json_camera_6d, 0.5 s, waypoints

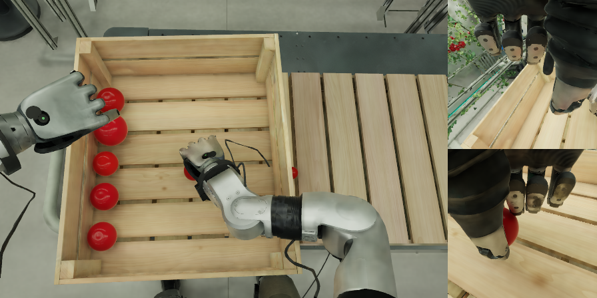R -54 45 682, -4 44 89, 48 79 -37, 33, tips -7 -81 135, -10 -130 139, 3 -89 86, 15 -87 85, 32 -94 83. L -187 -37 494, -4 6 100, 84 -54 6, 41, tips -2 75 135, -2 131 137, 9 87 86, 22 90 85, 38 96 78. Camera 986, 3 -30 -95
{"right": {"position": [-0.054, 0.045, 0.682], "rotation": [0.877, -0.414, 0.244, 0.479, 0.794, -0.374], "gripper": 0.033, "thumb": [-0.007, -0.081, 0.135], "index": [-0.010, -0.130, 0.139], "middle": [0.003, -0.089, 0.086], "ring": [0.015, -0.087, 0.085], "little": [0.032, -0.094, 0.083]}, "left": {"position": [-0.187, -0.037, 0.494], "rotation": [-0.539, -0.842, 0.029, 0.842, -0.537, 0.061], "gripper": 0.041, "thumb": [-0.002, 0.075, 0.135], "index": [-0.002, 0.131, 0.137], "middle": [0.009, 0.087, 0.086], "ring": [0.022, 0.090, 0.085], "little": [0.038, 0.096, 0.078]}}

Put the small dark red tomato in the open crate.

{"right": {"position": [-0.063, 0.051, 0.698], "rotation": [0.865, -0.438, 0.245, 0.501, 0.790, -0.355], "gripper": 0.025, "thumb": [-0.007, -0.080, 0.135], "index": [-0.010, -0.130, 0.139], "middle": [0.003, -0.089, 0.086], "ring": [0.015, -0.088, 0.085], "little": [0.032, -0.094, 0.083]}, "left": {"position": [-0.187, -0.037, 0.494], "rotation": [-0.538, -0.842, 0.029, 0.842, -0.536, 0.062], "gripper": 0.044, "thumb": [-0.002, 0.076, 0.135], "index": [-0.002, 0.130, 0.137], "middle": [0.009, 0.087, 0.086], "ring": [0.022, 0.090, 0.085], "little": [0.038, 0.096, 0.078]}}
